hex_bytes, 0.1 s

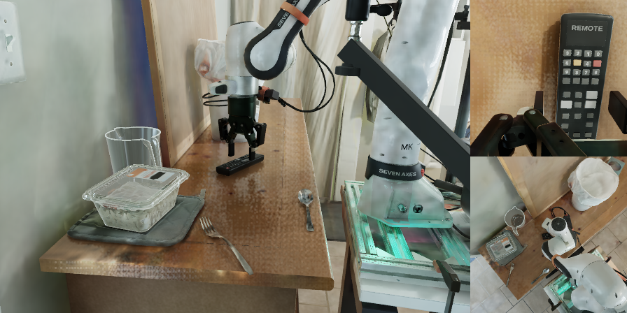R 19 323 1059, 1 100 0, 82 0 -58, 63. Camera 356, 0 29 96, 100 0 0

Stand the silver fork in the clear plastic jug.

7A082F7577F87E97B7466
